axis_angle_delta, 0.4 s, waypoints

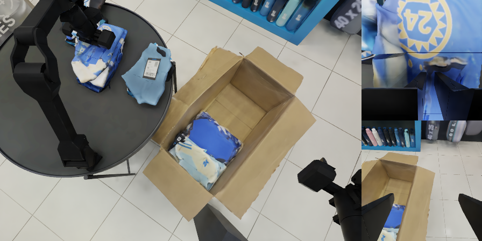R 347 -308 286, 76 0 -65, 2 -100 3, 86. L 376 544 82, 8 0 -100, 21 -98 1, 7. Camera 147 0 753, 21 14 -97, 55 -84 0

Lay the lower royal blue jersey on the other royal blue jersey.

right position: 0.0 0.0 0.0; gripper: 8.6
left position: 0.0 0.0 -0.8; rotation: 0.02 -0.24 -0.97 0.4; gripper: 0.0
